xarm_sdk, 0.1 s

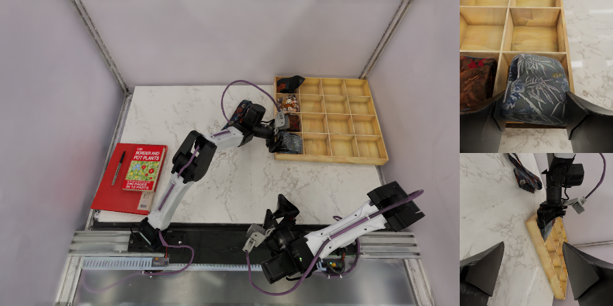R 90 -104 155, 90 42 -14, 31 -36 88, 83. L 393 -189 64, -6 -95 -30, -100 5 2, 68. Camera -165 13 955, 49 3 -87, 1 -100 -3
right.set_servo_cartesian([90.2, -103.8, 155.4, 99.2, -26.9, 111.0])
right.set_gripper_position(840)
left.set_servo_cartesian([393.1, -188.8, 63.8, 176.5, -72.4, -89.7])
left.set_gripper_position(687)

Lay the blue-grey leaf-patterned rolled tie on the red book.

right.set_servo_cartesian([90.3, -103.8, 155.3, 99.1, -26.9, 111.0])
right.set_gripper_position(847)
left.set_servo_cartesian([392.3, -189.6, 69.4, 176.1, -73.2, -90.2])
left.set_gripper_position(279)
